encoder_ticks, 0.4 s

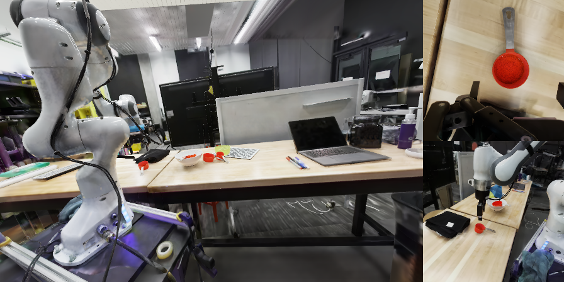R joints 53 -11 -23 -150 -7 139 1, 365 216 120, 0 0 -100, -56 83 0, 88. Camera -278 -554 342, 90 38 -23, 36 -93 -13
2650,1917,1785,340,1964,3634,2060,88

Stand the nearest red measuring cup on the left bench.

done
